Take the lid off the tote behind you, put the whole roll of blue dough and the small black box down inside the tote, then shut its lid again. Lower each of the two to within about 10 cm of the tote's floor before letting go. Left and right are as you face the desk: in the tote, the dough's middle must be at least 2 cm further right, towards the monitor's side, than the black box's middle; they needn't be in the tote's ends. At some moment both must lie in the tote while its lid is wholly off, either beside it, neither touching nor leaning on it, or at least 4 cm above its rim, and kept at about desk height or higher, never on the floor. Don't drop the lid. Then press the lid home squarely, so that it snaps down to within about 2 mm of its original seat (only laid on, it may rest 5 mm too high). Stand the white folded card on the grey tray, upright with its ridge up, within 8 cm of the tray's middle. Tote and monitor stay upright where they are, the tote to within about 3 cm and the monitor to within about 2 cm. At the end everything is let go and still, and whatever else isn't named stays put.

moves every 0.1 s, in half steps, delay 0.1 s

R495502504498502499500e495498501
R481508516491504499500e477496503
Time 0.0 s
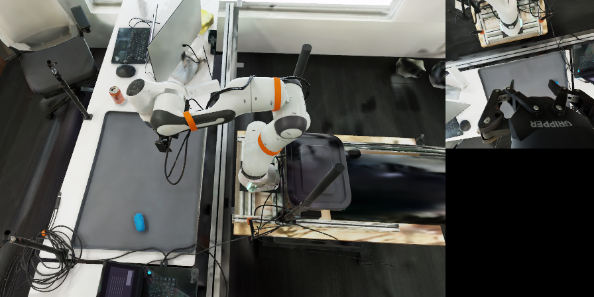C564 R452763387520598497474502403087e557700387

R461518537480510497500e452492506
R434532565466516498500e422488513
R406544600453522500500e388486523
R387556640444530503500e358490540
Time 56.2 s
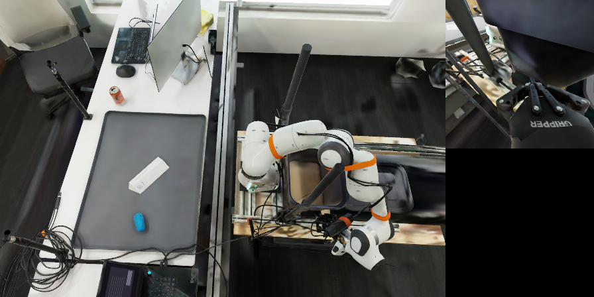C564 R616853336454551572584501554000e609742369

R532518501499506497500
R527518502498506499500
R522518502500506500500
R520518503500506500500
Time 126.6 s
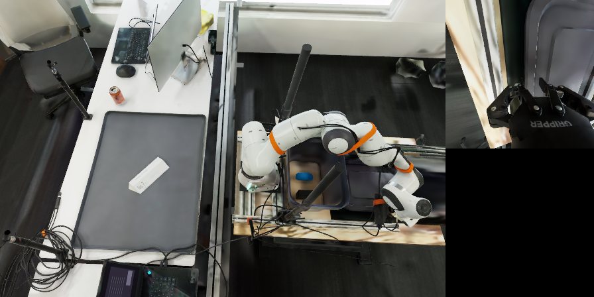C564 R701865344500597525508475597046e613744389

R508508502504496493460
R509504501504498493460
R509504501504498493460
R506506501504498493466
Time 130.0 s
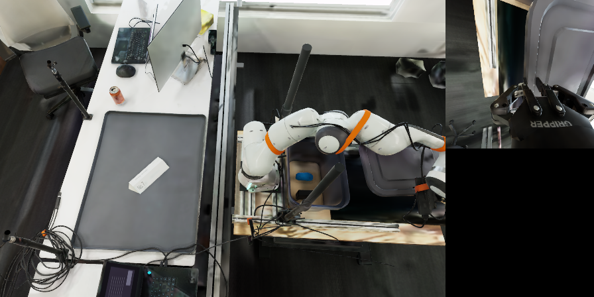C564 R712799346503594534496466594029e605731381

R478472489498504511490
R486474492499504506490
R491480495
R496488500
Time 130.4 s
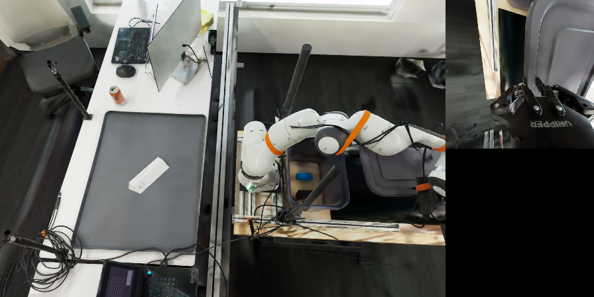C564 R709796344500595532498468595029e605731380

R497494505
R497498505
R497498505
R498498503
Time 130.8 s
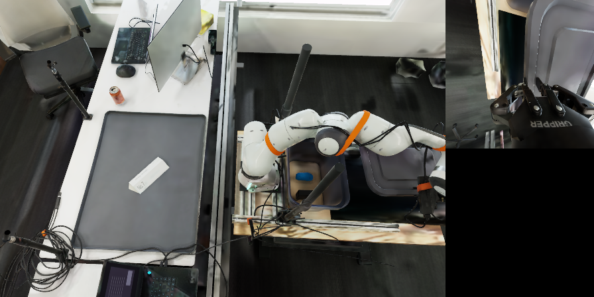C564 R709796344500595532499468595029e605731380

hold
hold
hold
R497502501
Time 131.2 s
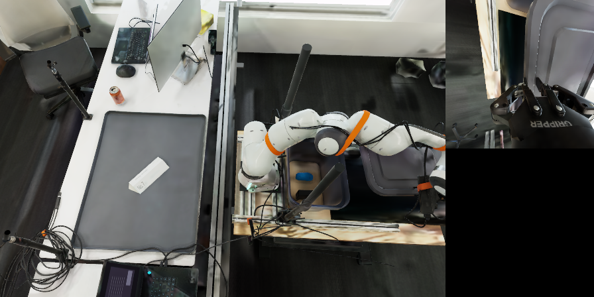C564 R709795344500595533499467595029e604731380

R497504501
R497502501
hold
hold
hold
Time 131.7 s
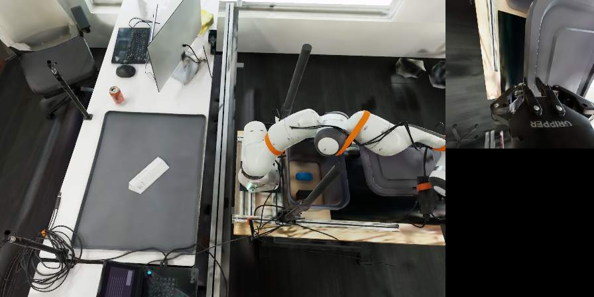C564 R709795344500594533499467594029e604730380

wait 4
R496500502498498499490e497496505
R484496507497490498490e487482513
R466490514493478496490e472462523
R443484524491464495490e451440534
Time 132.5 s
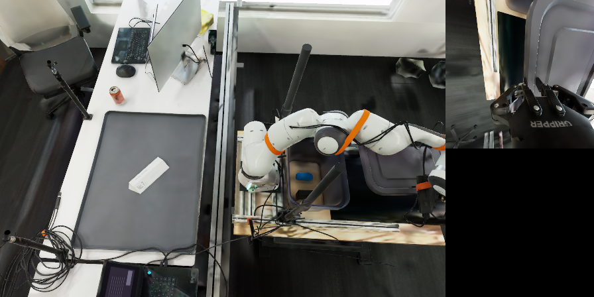C564 R707795345498595532496468595029e602728381

R421482538490448494490e427420542
R394484555490434494490e405406545
R373494570492420493490e381396542
R353508584494408494490e360394534
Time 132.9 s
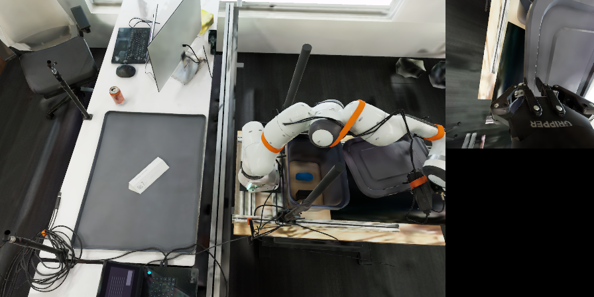C564 R695792351490597524468474591029e593718387

R340522594498398496490e346400519
R330534598502390497490e337410502
R330544598505386496490e334424484
R337550591507388497490e341438469
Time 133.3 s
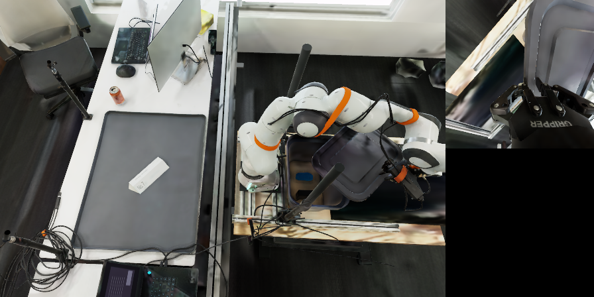C564 R672796365478597512426475563029e575706390

R352550581508394495490e353454457
R373546566508404495490e374468454
R400538549509422494490e398478457
R434526532508444495490e427488463
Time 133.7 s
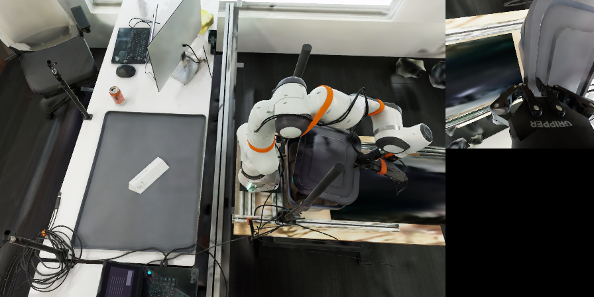C564 R652803378472596502406473519029e558700386

R467514512506468494490e456494473
R490506497503484495490
R505502489503492495490
R511500486
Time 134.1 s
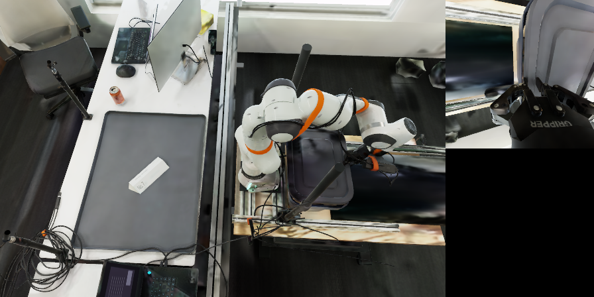C564 R646805381473596501404473505029e551699383

R513500487
R513500487
R511500490
R509500494
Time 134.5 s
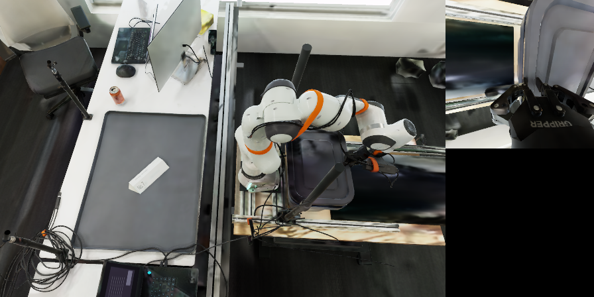C564 R647805380475597501403474504029e550699382

R507498497
R505498499
R504498498
R504498498
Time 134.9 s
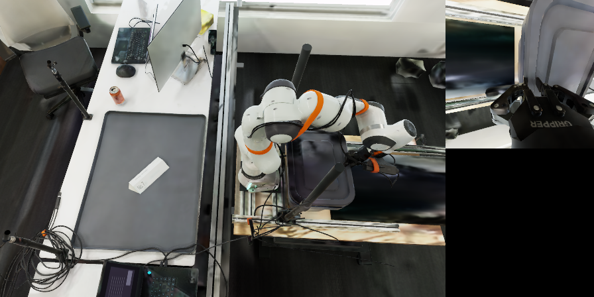C564 R647805380475597501403475504029e551699383

R504498498
R504516493499502502490
R502534489501504503490
R502546489
R500552493
R497554501
R496552507
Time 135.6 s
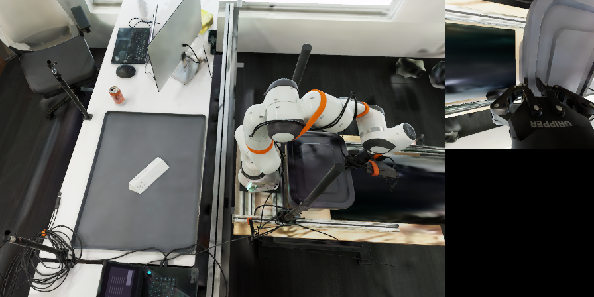C564 R648810377474597500403474505029e553699384

R497538510
R498528511505504499490
R498524511505504499517
R498524511505504499517
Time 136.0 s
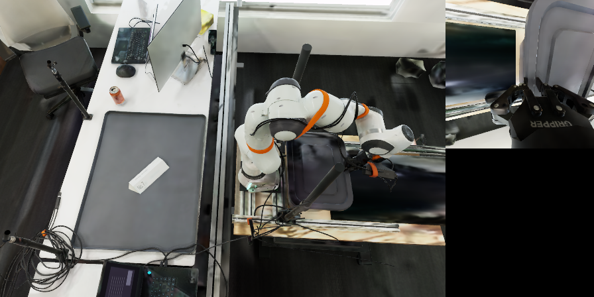C564 R648812377474596499404474504029e555699385

R498524511505504499517
R495522511505504499510
R495518509
R497510505
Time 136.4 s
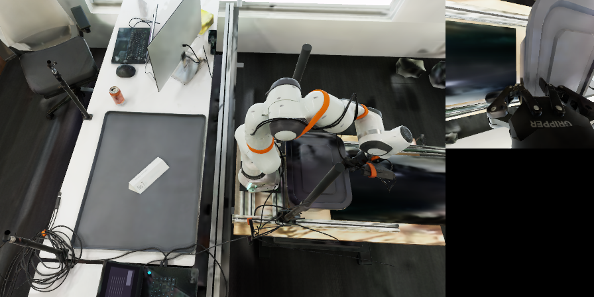C564 R648814378474597501403474505046e555700385

R499504502
hold
hold
hold
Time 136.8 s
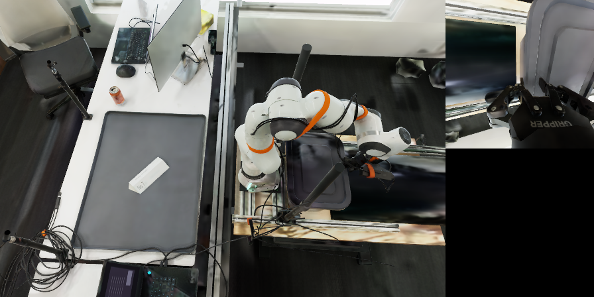C564 R647815378475597502403474506045e555700385

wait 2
R502468501
R503436502
R495406501
R480386502
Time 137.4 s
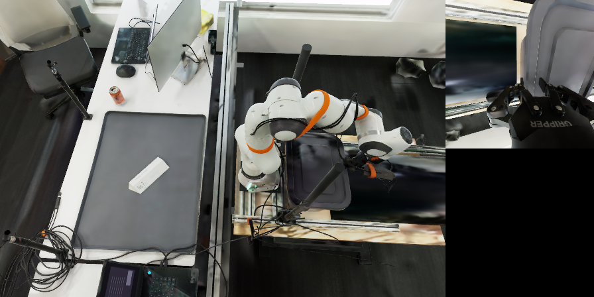C564 R649811378475597503403475505045e553699384

R446408500498500496480
R417438498494502494480
R395466499494504491482
R380484502495504490475
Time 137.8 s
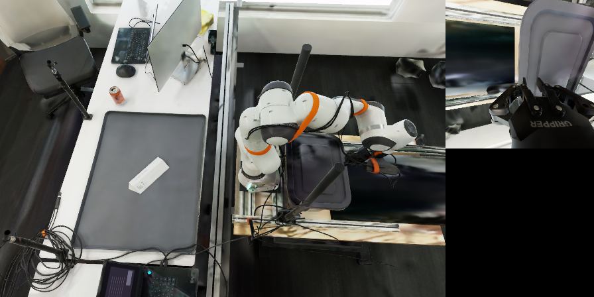C564 R643801379478597503403478504025e543699378

R374492503496504488484
R378496505497504486485
R383510504497504486486e344554414
R389524505495504485491e352564420
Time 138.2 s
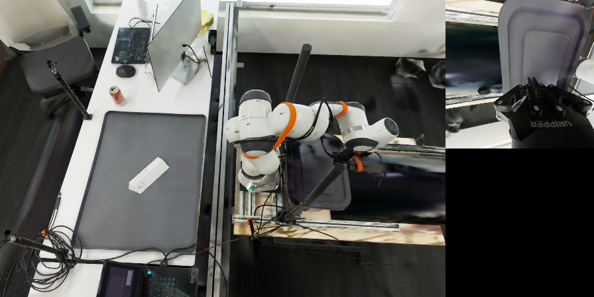C564 R628801380481598503402481504009e525702370

R414524504496504488491
R435542503497504489500
R455556501496504491500
R472558497495504492500
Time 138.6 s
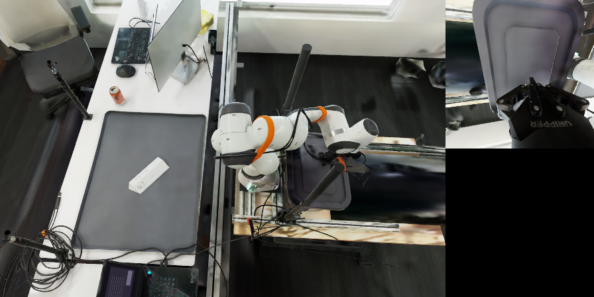C564 R617806381484599504401484504000e513707363

R482552496493504496500e485518470
R490540494493504496500e494514471
R494534494495504497500
R497530498495502497500
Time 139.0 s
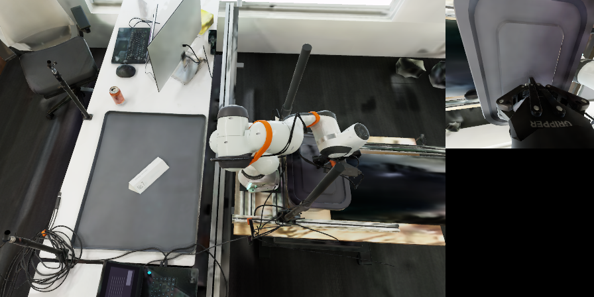C564 R615812381485599503401485505000e511709362

R496536500495502497500
R496528500495502497500
R496528500494502499500
R498492499494502499500
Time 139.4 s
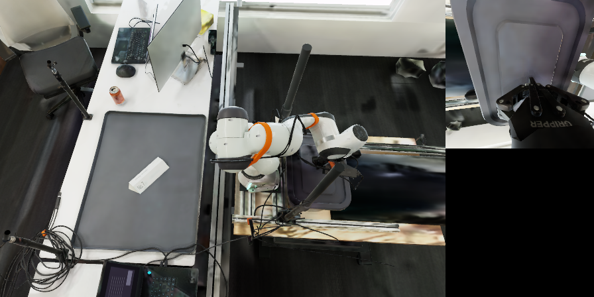C564 R615813380486599504401486505000e510709361

R501454498494502499500
R508428498494502499514
R515404498493502500508
R522402499495504501525
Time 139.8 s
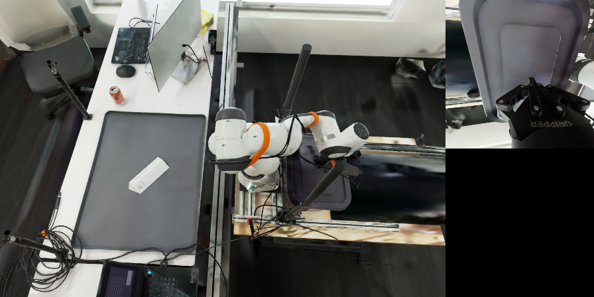C564 R616807380488599503401488504011e509710360

R525408501496504502517e519502476
R529420502497504505537e533496480
R532426501497504505528
R536430498498506508539
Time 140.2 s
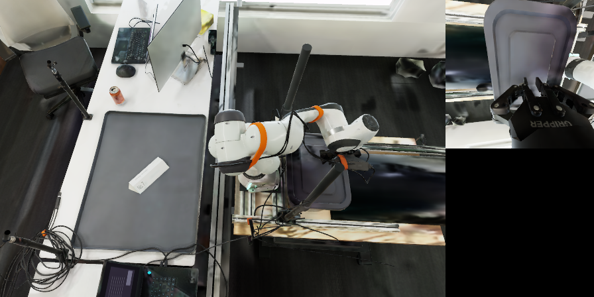C564 R621795380490599503401490503037e511710359

R540432496498506508531
R544432494495506509540
R545434495495504509534
R531452495495504509525
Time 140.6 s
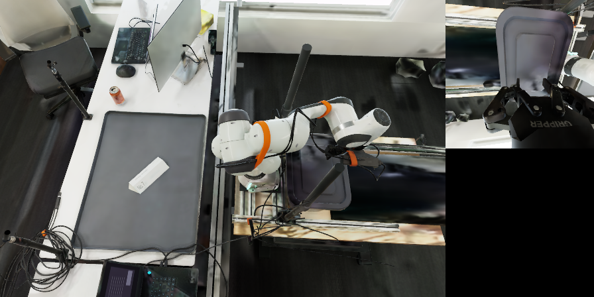C564 R627786380490599503401490504072e515708359

R518470494497504510516
R506484494497502510507
R499490495497502510500
R496492495498502508500
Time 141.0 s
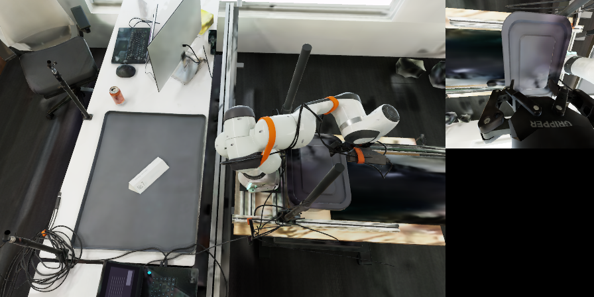C564 R630783380490599502401489505088e518706360

R496492495498502508500
R499492497499502506500
R501494498
hold
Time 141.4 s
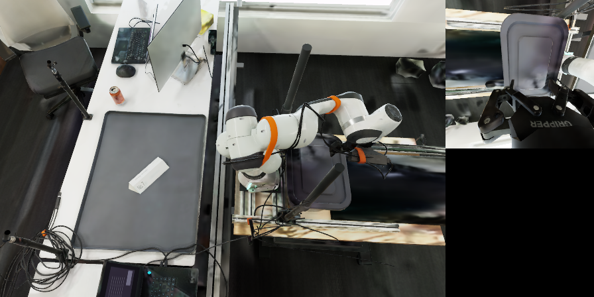C564 R630782379487599502401487505088e520706360

hold
hold
hold
hold
